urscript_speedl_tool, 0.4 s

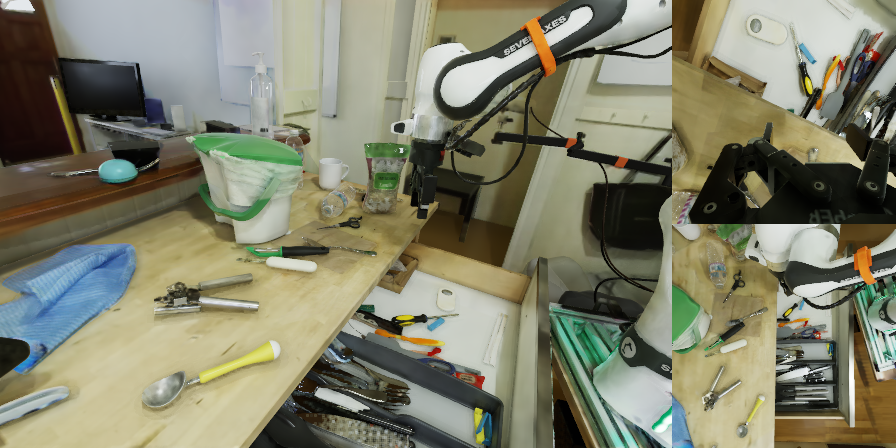R 209 309 695, 0 100 -8, -5 -8 -100, 82. Camera 410, 2 45 89, 100 -5 0

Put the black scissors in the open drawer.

speedl(in_tool([-0.185, -0.169, 0.070, 0.11, -0.01, -0.07]), a=5)
rq_move(18)
